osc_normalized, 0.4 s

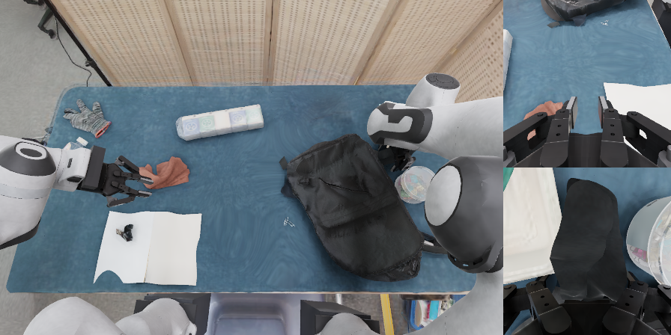R 536 -402 32, -15 -6 -99, -93 -33 17, 72. L 349 317 162, 5 -70 -71, -100 -7 0, 26. Camera 157 8 853, 36 4 -93, 7 -100 -1

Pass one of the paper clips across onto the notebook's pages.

[-0.007, 0.010, 0.473, 0.000, 0.000, 0.000, -0.69, 0.000, 0.000, 0.000, 0.000, 0.000, 0.000, 0.39]
